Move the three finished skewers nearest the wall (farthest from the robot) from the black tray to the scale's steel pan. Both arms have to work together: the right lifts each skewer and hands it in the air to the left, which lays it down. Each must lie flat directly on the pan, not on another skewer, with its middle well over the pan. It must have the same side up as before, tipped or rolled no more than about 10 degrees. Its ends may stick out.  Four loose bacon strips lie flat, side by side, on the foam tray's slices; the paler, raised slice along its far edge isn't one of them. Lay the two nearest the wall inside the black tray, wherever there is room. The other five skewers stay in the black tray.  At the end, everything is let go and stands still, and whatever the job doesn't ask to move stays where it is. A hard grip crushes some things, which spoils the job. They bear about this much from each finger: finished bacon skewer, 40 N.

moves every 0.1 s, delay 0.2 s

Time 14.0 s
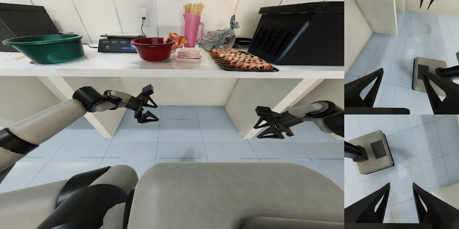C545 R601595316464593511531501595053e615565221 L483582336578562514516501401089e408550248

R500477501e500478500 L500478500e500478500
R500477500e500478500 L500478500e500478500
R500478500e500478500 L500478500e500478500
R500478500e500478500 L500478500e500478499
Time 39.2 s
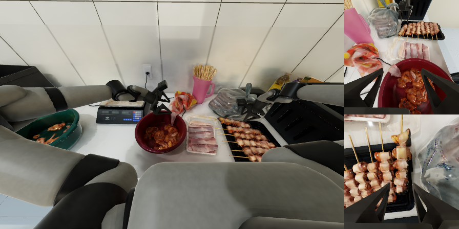C545 R612614355480598504519500598053e617526271 L497587350583556507508501400089e412533273

R499503503
R501497504
R502496503
R502496504
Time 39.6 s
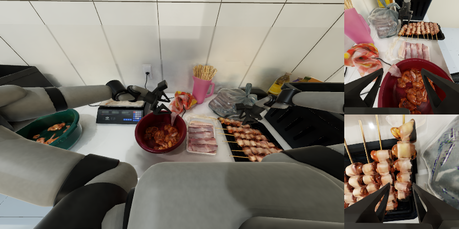C545 R612620354478598503520501598053e618529272 L497587350583556507508501400089e412533273

R502496503
R501496503
R500497502
R500497502
R501497502
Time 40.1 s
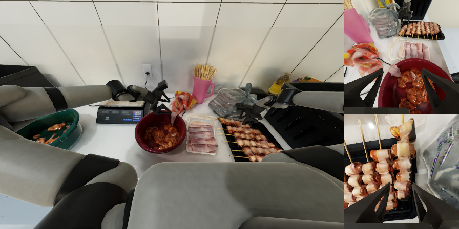C545 R612620354479598504520501598053e618529272 L497587350583556507508501400089e412533273

R501498501
hold
hold
hold
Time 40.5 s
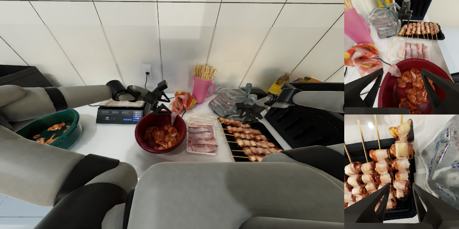C545 R613620355479598504520500598053e617529272 L497587350583556507508501400089e412533273

R498502500
R497505501
R498505500
R499506500
R499506501499500499500
R498505500
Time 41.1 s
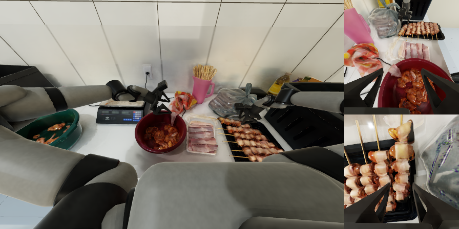C545 R612621355479598504520500598053e617529273 L497587350583556507508501400089e412533273

R499505500
R499506500
R500506500
R500506499
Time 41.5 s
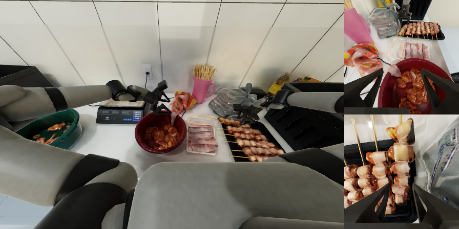C545 R611623355479598504520501598053e616530275 L497587350583556507508501400089e412533273

R500506500
R500505499
R500506499
R501507500e496498506
